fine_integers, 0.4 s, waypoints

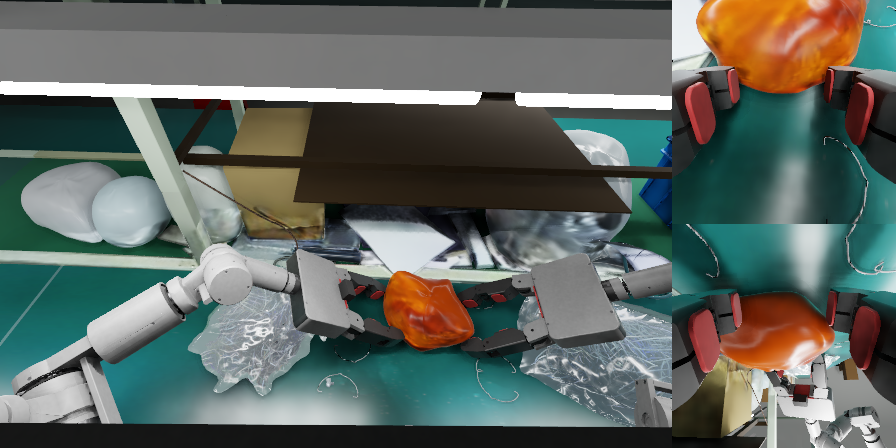R 511 -324 31, 11 71 -70, -98 17 1, 106. L 535 -126 30, 13 -75 -65, -99 -17 0, 106. Base. Head 0 46. Camera 137 1 774, 69 0 -72, 1 -100 0
51128,-32365,3134,-15732,18844,6794,10600,53506,-12612,2953,18767,-15793,8548,10600,0,0,0,1,7987

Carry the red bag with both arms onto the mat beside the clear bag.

51205,-32170,4367,-15768,18739,6783,10600,53452,-12789,4092,18652,-15828,8589,10600,-2,2,0,-1,7959
